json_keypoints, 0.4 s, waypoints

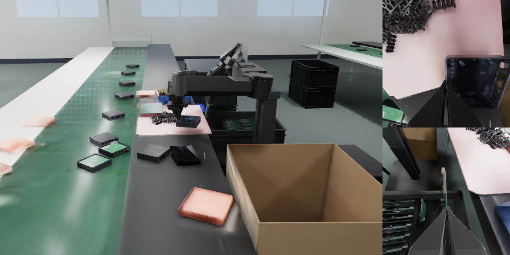R 132 -514 5, 20 74 -64, 98 -12 16, 2. L 365 8 77, -6 -14 -99, -94 34 1, 2. Camera 475 1723 650, -10 -93 -34, -99 10 0
{"right": {"points": [108.2, -602.5, 82.4, 121.5, -512.3, 3.6, 142.8, -515.0, 7.1]}, "left": {"points": [372.0, 24.7, 196.0, 354.3, 11.9, 77.5, 374.8, 4.3, 77.3]}}

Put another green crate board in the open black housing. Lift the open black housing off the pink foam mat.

{"right": {"points": [81.9, -586.7, 111.3, 106.7, -494.7, 37.7, 125.8, -498.2, 42.5]}, "left": {"points": [426.7, 60.5, 191.7, 410.2, 48.6, 73.0, 428.7, 40.9, 72.9]}}
